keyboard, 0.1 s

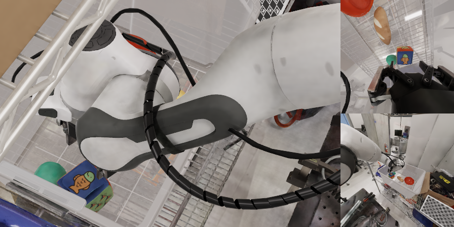R -155 957 421, -13 98 -11, 66 0 -75, 88. Camera 1108, 0 88 48, 100 0 0

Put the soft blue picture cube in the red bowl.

> s1
